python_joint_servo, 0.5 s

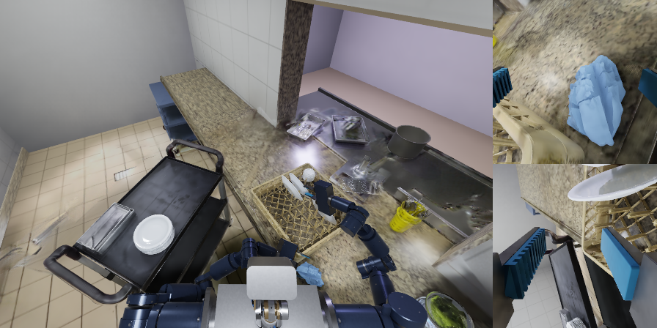R joints 152 -71 52 102 40 -75 -69, 581 -248 290, 73 49 -47, -41 -25 -88, 40. L joints -105 -118 157 -92 -29 69 57, 246 -200 134, -14 -85 -50, -78 41 -47, 91. Camera -94 40 1181, 70 3 -71, 1 -100 -3
right.servo_j([2.646, -1.247, 0.909, 1.781, 0.704, -1.314, -1.205])
right.gripper.move(0.040)
left.servo_j([-1.841, -2.066, 2.738, -1.611, -0.507, 1.207, 0.990])
left.gripper.move(0.091)

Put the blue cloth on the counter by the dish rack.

finish()
